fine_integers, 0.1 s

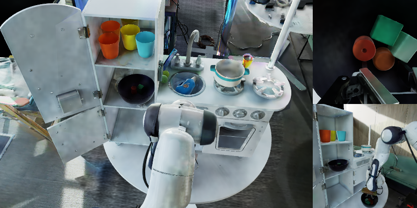R 479 2 24, -3 0 -100, 86 52 -3, 49. Camera -204 -18 1320, 65 12 -75, 19 -98 1
47931,166,2397,-15359,-27163,268,4913

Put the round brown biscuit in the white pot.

47434,1010,2521,-15923,-27029,39,4897
